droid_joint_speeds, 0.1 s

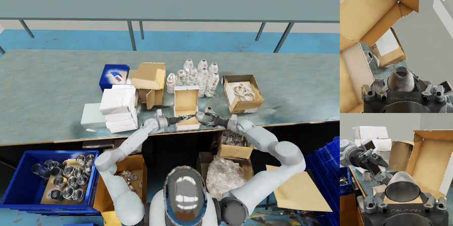R joints -126 -33 62 82 99 26 -43, 599 -193 135, 48 84 -26, 87 -50 0, 75. L joints -5 -59 44 -77 -124 29 14, 602 -135 151, 25 -96 -10, -41 -20 89, 78. Camera -90 46 1227, 56 -2 -83, -5 -100 -1

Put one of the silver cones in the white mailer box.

[0.00, 0.00, 0.00, 0.00, 0.00, 0.00, 0.00, 0.31, -0.02, -0.08, 0.08, 0.05, -0.01, -0.06, 0.03, 0.28]
